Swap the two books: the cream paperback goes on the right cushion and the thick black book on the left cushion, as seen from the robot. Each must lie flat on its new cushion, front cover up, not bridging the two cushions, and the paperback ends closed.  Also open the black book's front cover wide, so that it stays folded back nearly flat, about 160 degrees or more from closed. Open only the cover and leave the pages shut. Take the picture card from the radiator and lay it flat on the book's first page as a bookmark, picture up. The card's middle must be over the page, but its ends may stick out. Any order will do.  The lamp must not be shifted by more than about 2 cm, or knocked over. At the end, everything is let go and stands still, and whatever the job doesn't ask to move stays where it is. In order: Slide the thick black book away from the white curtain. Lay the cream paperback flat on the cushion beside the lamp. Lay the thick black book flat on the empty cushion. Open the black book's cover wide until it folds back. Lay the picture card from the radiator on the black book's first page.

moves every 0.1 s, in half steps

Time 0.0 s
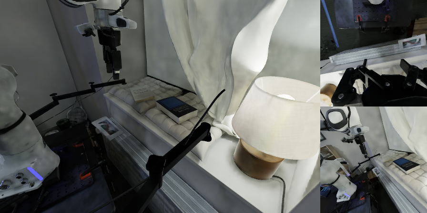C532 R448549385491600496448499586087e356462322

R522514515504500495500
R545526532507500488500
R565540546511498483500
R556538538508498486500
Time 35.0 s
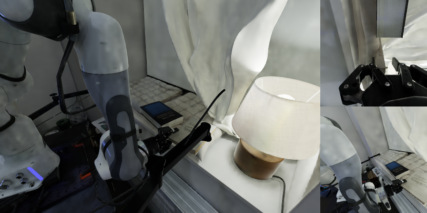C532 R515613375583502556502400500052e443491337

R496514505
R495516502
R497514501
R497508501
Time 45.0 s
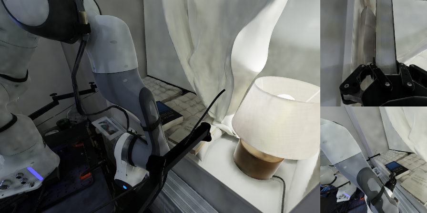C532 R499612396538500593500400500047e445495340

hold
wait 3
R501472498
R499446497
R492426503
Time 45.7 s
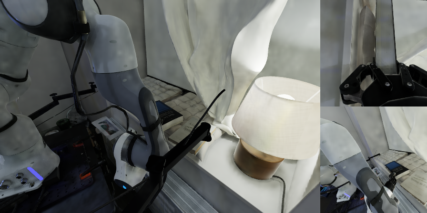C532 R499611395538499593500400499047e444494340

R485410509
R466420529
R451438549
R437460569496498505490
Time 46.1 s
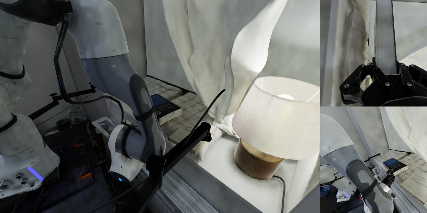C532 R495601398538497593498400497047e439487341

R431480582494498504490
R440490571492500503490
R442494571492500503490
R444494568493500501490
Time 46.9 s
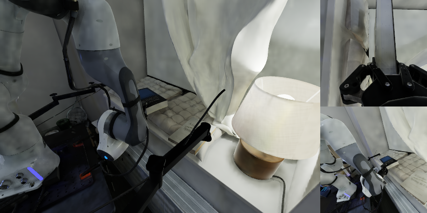C532 R478600418538497593500400497047e434483348

R446492567494498500490
R443492569493498501490
R449492561493498501490
R444492568494498500490
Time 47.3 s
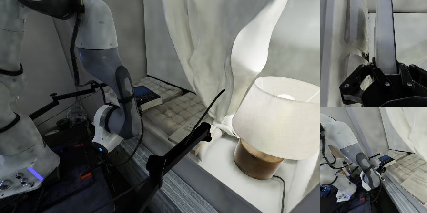C532 R470600427538497593500400497047e433482352

R440492571494498500490
R445492564494498500490
R441492569494496500490
R438492572494496500490
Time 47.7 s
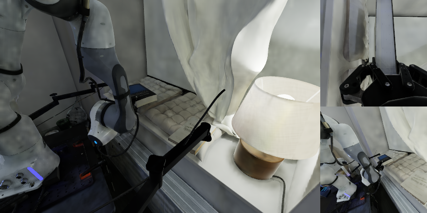C532 R463600436538498592500400497047e431482357

R445492564494496500490
R441494569494496500490
R437494573494496500490
R442496567494496500490
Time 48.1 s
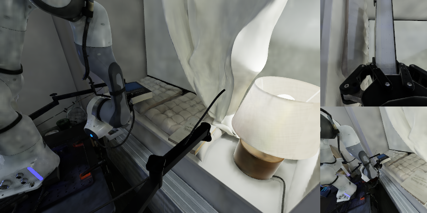C532 R455600445538498592500400498047e429482361

R442506567491494501490
R448516563490494502490
R460520550490496502490
R472530542490496504490
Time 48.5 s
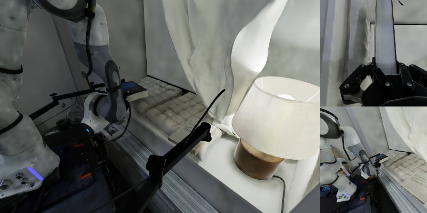C532 R449601451537501593500400500047e428482365

R483536536490496504490e513516510
R489540532490496504490e519520506
R494538530490496502490
R498534525492498503490
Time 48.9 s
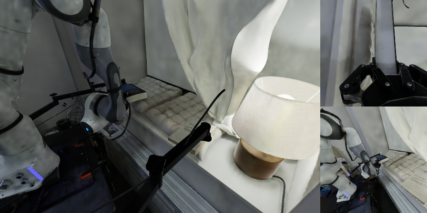C532 R447605453537504593502400504047e429484365

R499532523495498502490
R498530521e527524498
R496528520e528526494
R496528520
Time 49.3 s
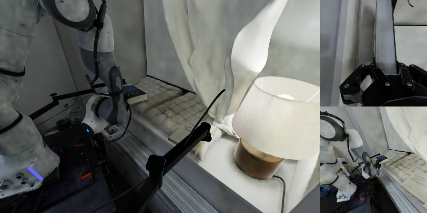C532 R447608454538505592502400505047e432486366

R494522519497496503527
R492516520497494501527
R490512518496494500527
R489512517496494500526
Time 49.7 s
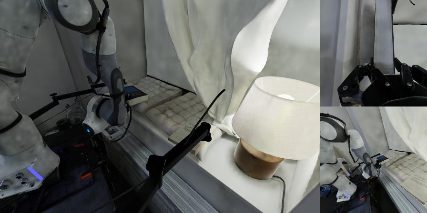C532 R448609454539505592502400504061e433488365

R488514514496494500517
R486516512493494501507
R486520507493494501500
R490522502493494501500
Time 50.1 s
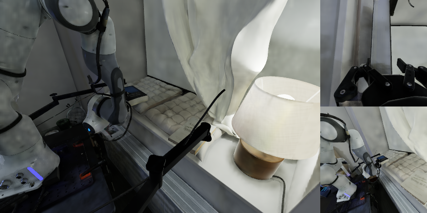C532 R447609456537505593502400505074e433488365

R495518502495496502500
R497514501
R500510500
R501506498
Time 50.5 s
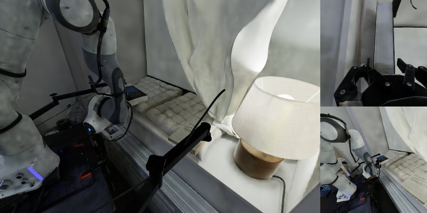C532 R446610456536507593503400507074e434488365

hold
hold
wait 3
R487500490
R472500480498500499500
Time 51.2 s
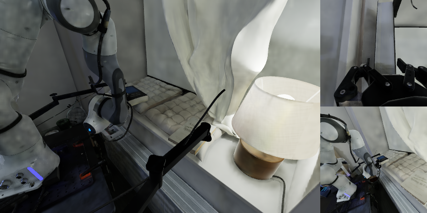C532 R446611456536507593503400507074e434489365

R458500470
R450496464497500501500
R447490461e502490479
R450484460500502500500e502490475
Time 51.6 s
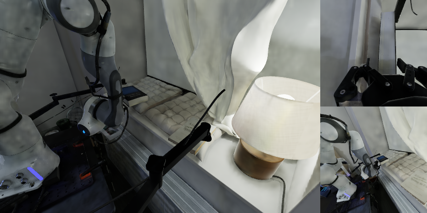C532 R440613452534511593504401510074e434489365

R463478469
R479474478
R488452488508504497500
R492432494514502493500e487472469
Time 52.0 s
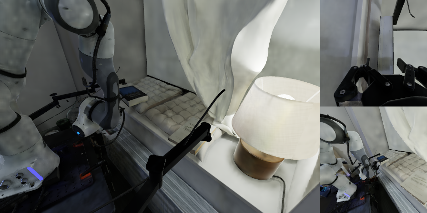C532 R437612450535510593504401509074e435488362

R493416495518502492500e482466464
R495408491519502491500
R496428488514502493500
R495448487509502495500
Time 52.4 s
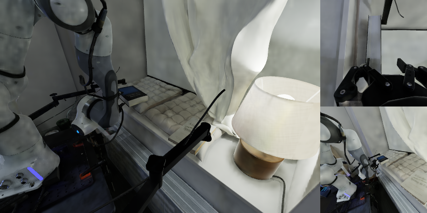C532 R437604450536503593501400502074e435486359

R491464490506500496500
R490470492
R492474492
R493476491
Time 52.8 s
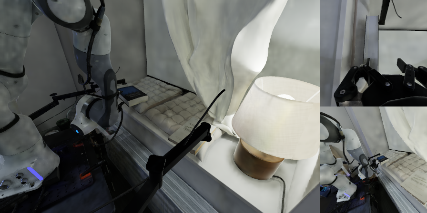C532 R437602450536501593500400501074e434485358

R495480491
R496486494
R499490497
R500496500
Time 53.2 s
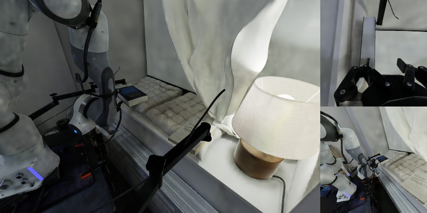C532 R436599449535500593499400500074e432483358

hold
hold
R502504501
R502504501
R502504501
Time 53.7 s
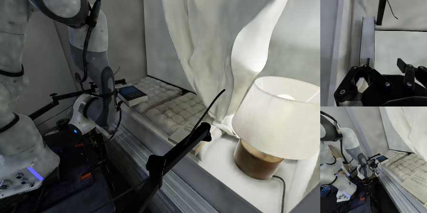C532 R436599449535500594499400500074e432483358

R502504501
R502504501
R502504501
R502504501
R509504504499502502500
R515504506499504502500
R523504507500506500500
R526502511500506500500
